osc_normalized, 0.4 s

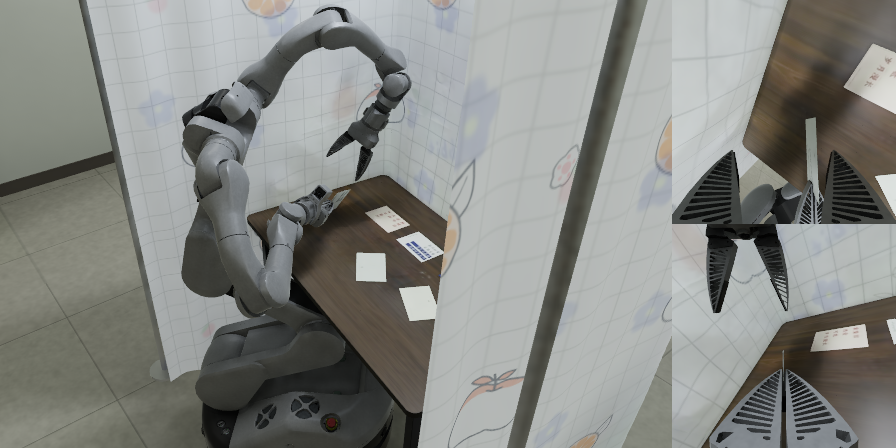R 232 224 126, 27 88 -40, 78 -44 -45, 1. L 267 345 203, -50 -4 -87, 79 -44 -43, 118. Camera 433 -1490 1227, -9 82 -56, 99 10 0

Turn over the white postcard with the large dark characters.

[0.009, -0.010, -0.071, 0.119, 0.431, -0.120, 1.00, 0.003, -0.006, -0.002, -0.004, -0.003, 0.003, -0.98]
